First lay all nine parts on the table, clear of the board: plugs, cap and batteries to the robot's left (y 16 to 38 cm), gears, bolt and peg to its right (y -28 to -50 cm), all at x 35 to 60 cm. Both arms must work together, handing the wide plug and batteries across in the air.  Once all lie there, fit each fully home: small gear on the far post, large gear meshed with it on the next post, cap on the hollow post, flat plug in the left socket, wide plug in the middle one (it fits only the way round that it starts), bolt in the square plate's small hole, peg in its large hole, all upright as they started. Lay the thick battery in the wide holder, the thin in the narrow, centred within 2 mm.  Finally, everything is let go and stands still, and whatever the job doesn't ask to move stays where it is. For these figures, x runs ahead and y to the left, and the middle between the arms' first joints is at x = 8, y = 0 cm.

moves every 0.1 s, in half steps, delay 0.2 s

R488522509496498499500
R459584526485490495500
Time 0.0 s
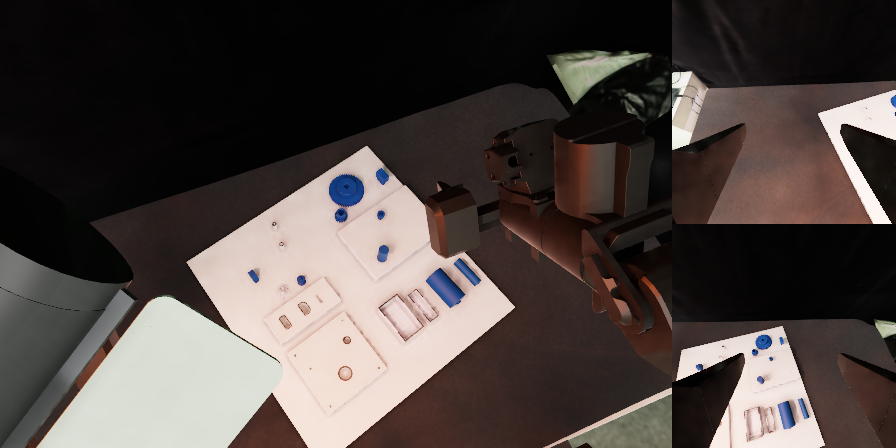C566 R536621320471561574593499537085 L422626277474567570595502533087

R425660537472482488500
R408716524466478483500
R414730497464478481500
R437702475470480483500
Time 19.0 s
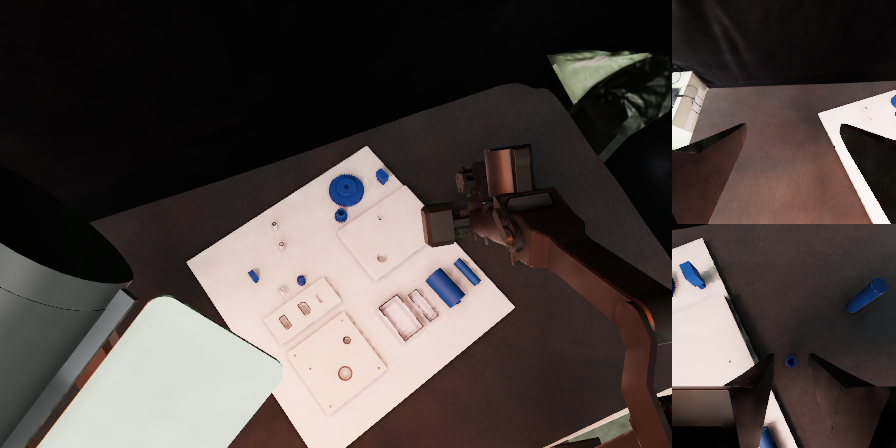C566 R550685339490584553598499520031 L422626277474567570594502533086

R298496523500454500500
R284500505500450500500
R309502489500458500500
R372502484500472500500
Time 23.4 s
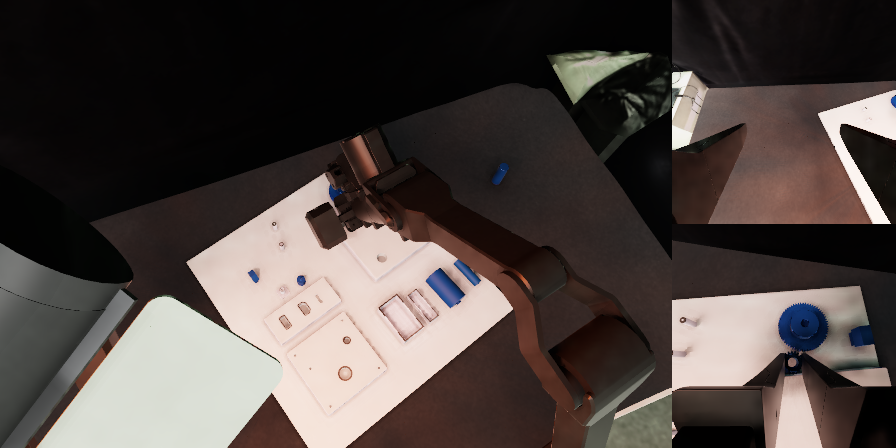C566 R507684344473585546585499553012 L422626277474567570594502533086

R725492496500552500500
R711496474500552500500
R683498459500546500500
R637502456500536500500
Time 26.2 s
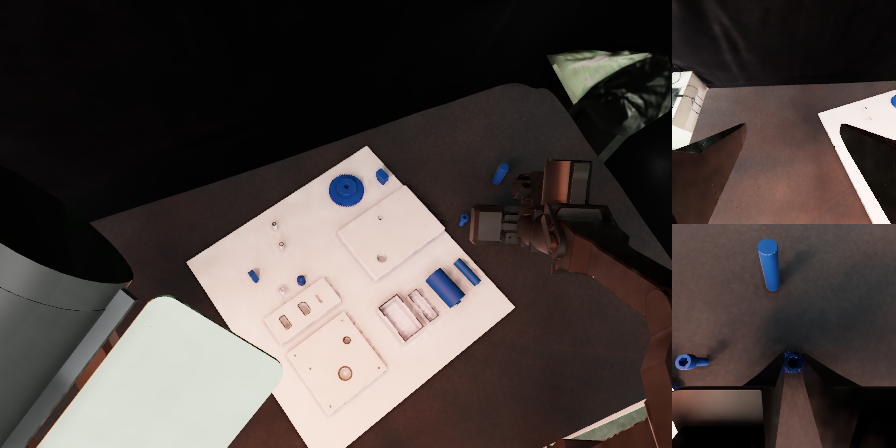C566 R573691339501584554600499499012 L422626277474567570594502533086

R500500500500500500517
R502500501500500500512
hold
hold
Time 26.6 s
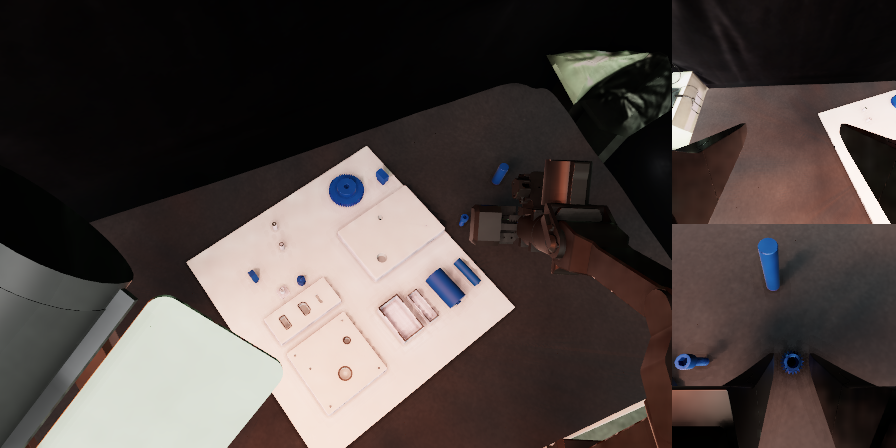C566 R573691339501584554600499499031 L422626277474567570594502533086

hold
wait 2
R499492497
R499482497
R500472500500500500518
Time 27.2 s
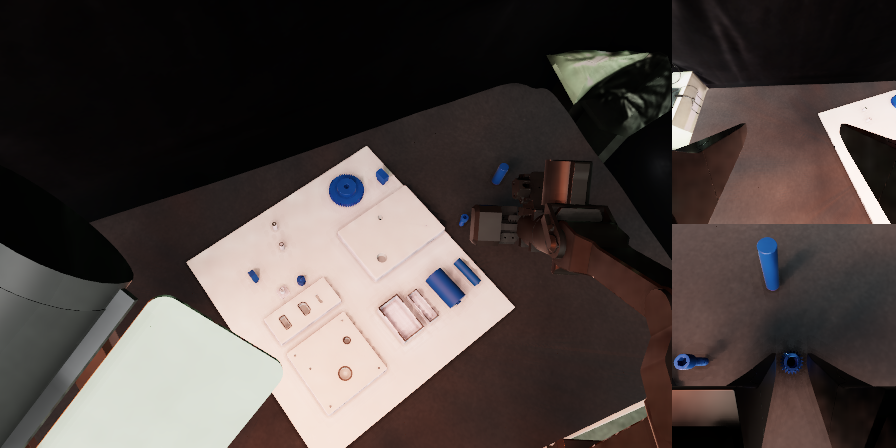C566 R573691339501584554600499499028 L422626277474567570594502533086

R502470501501500498518
R500472500500500500509
R502472501
R499470502
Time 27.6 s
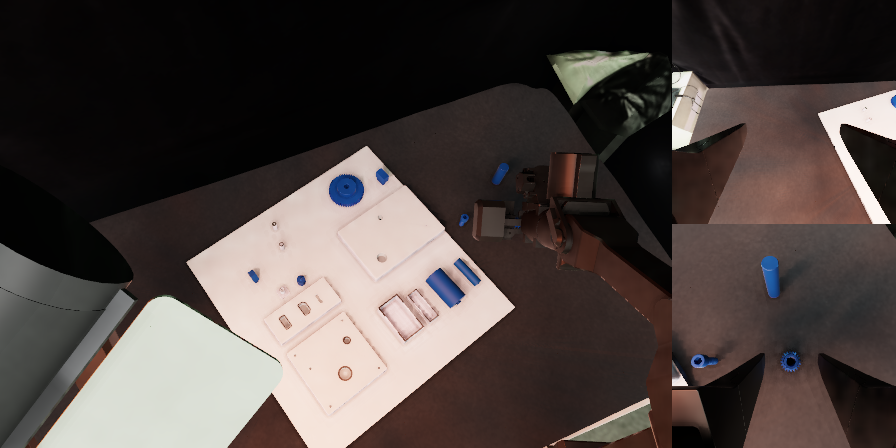C566 R573686339501584554600499499047 L422626277474567570594502533086

R502470501
R500484500
R500496500
hold
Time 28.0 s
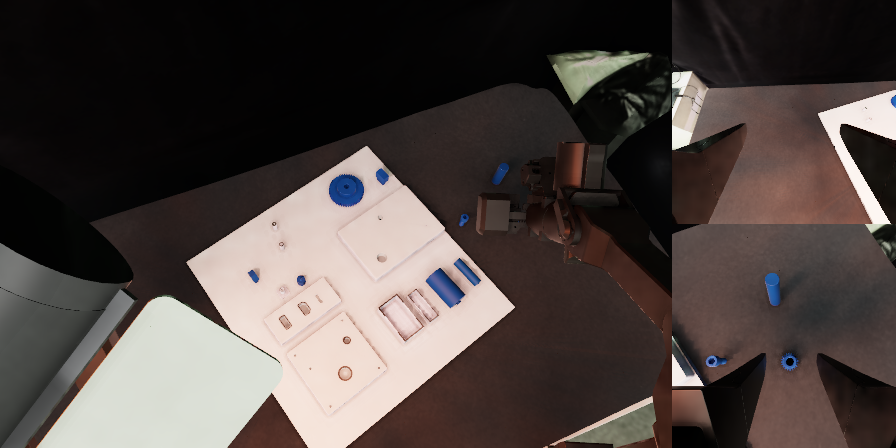C566 R573681339501585553600499499046 L422626277474567570594502533086

hold
R488498509501496498500
R451496531501486498500
R401496558500474500500
R352496570500464500500
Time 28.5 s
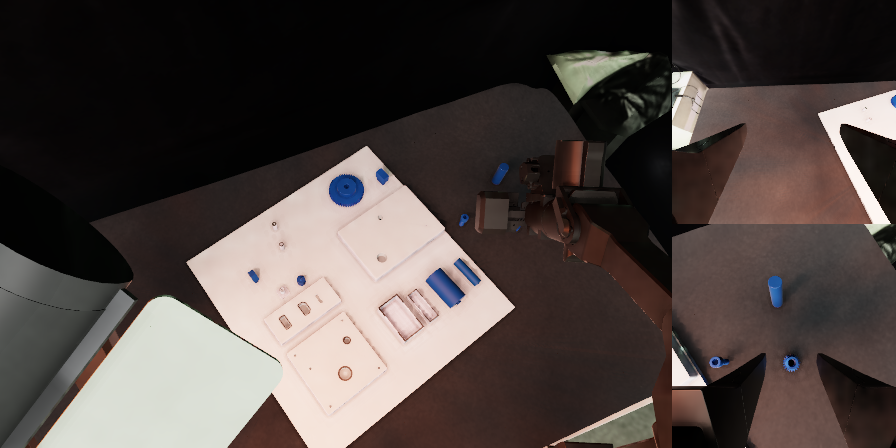C566 R571681340500584554600499501046 L422626277474567570594502533086

R316500570500456500500
R289506554502452501500
R282516532502454501500
R299518509500460500500
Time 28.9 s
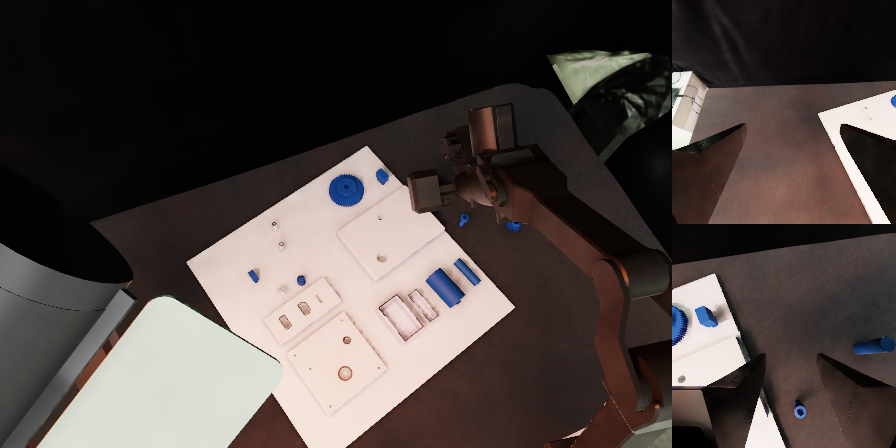C566 R540681353487584552596499527046 L422626277474567570594502533086

R336518494500468500500
R399510491500480500500
R461504497500492500500
R494502500
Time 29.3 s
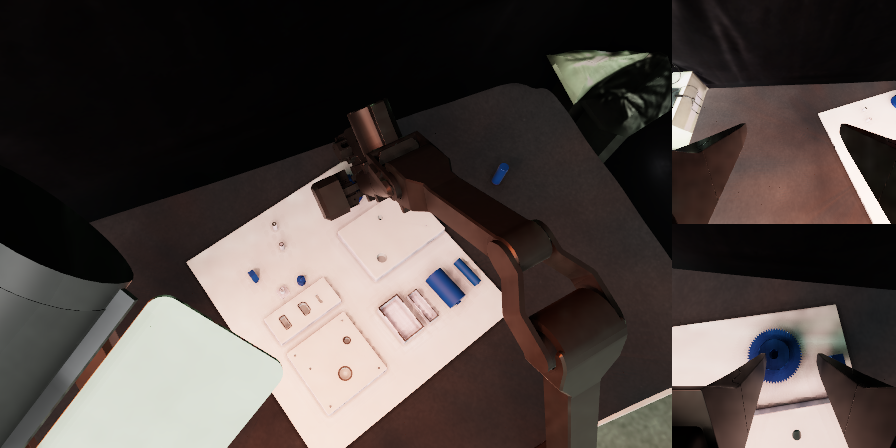C566 R504685354473584547586499551046 L422626277474567570594502533086

hold
hold
hold
hold
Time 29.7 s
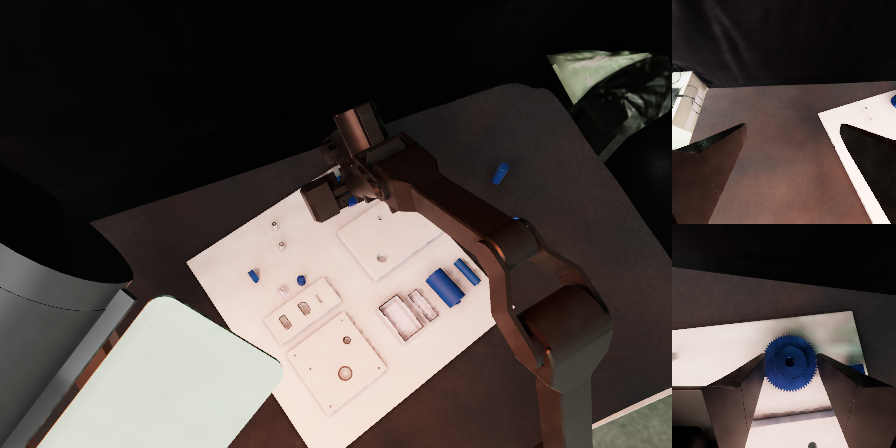C566 R501685354473584546585499553046 L422626277474567570594502533086

R500508500
R499512502
R500518500
R498518499
R498516499
R501514498
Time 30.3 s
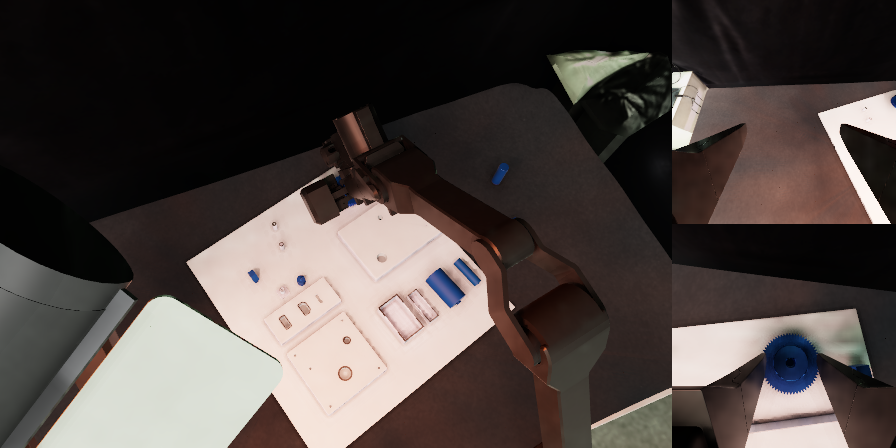C566 R501688354473584546585499553046 L422626277474567570594502533086

R502506501
hold
R500500500500500500474
R500502500500500500474
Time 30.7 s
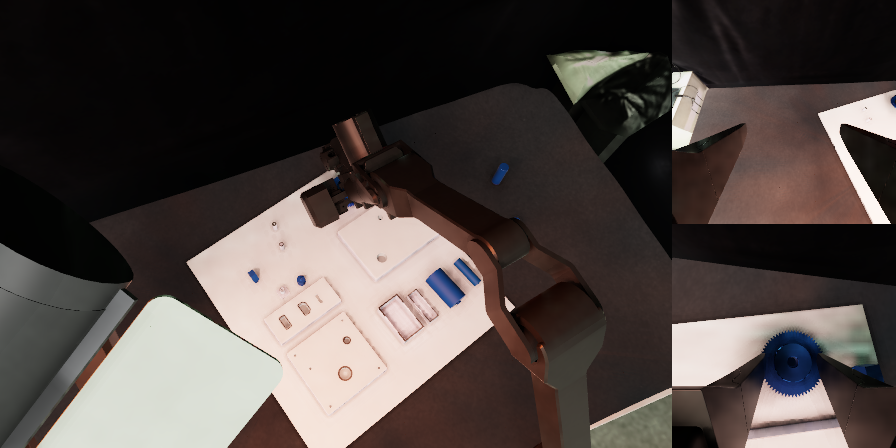C566 R501690354472584546585499553046 L422626277474567570594502533086

R500500500500500500487
R500502500500500500491
R500500500500500500491
R500502500500500500491
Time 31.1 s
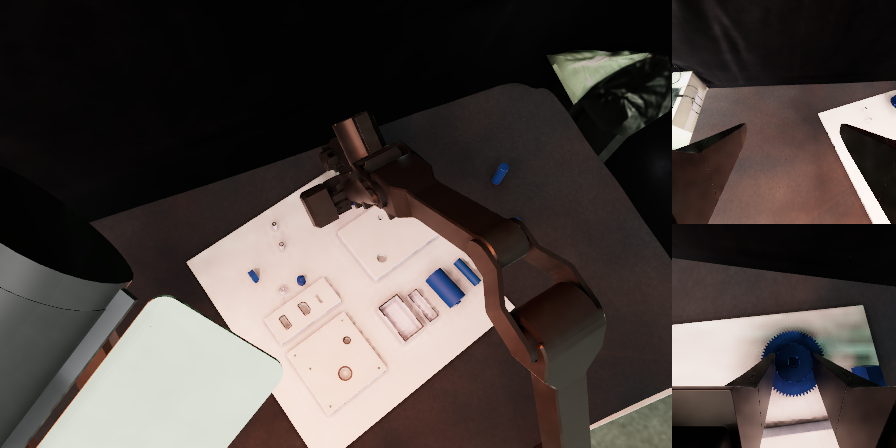C566 R501690354472584546585499553030 L422626277474567570594502533086

R500498500
R500496500
R500484500
R499472497
R500466500
R499464502
R499476502
R498476499
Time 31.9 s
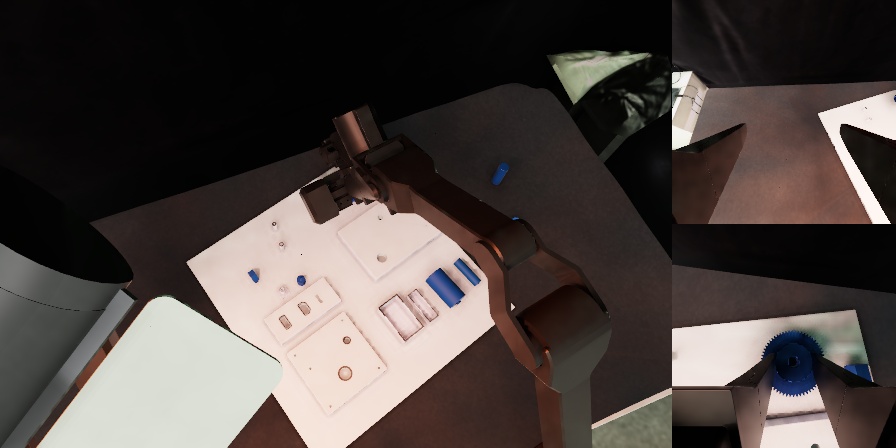C566 R501685354472585546585499553030 L422626277474567570594502533086

R498472499
R499464502
R500466500
R500478500
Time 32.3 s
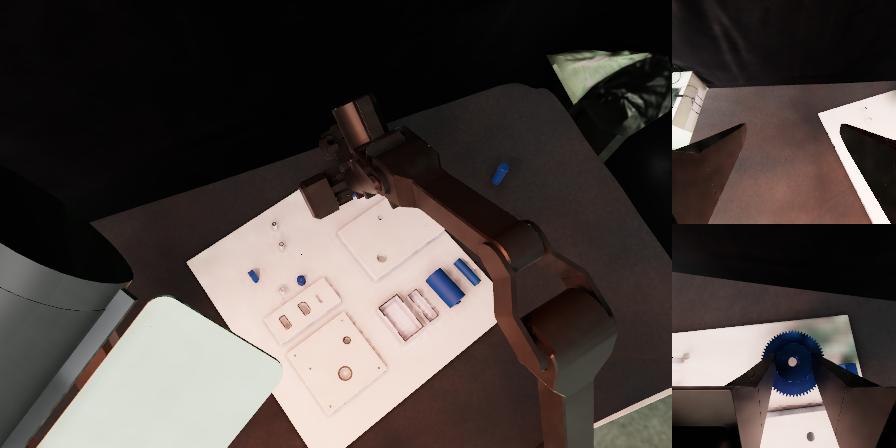C566 R501681354472585546585499553030 L422626277474567570594502533086

R498490499
R499496502
hold
hold
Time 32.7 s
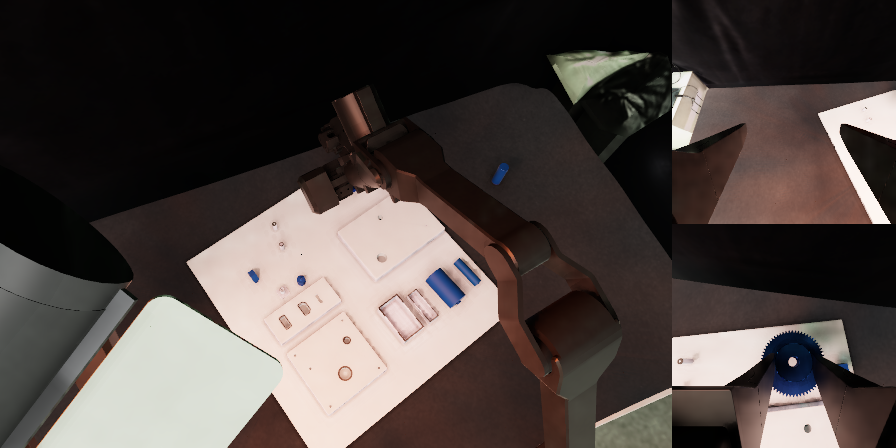C566 R501677354472584546585499553030 L422626277474567570594502533086

hold
R498496499
hold
R529502508500506500490
R600510523500522500490
R682516531500540500490
R724522521500548500490
R710522501498544499490
R642516489500530500490
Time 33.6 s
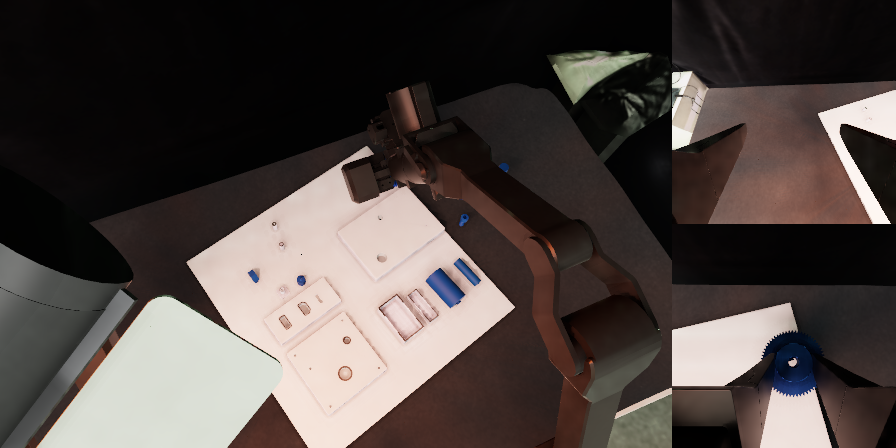C566 R525679358481584550593499537029 L422626277474567570594502533086

R558508491500514500490
R509500499
hold
hold
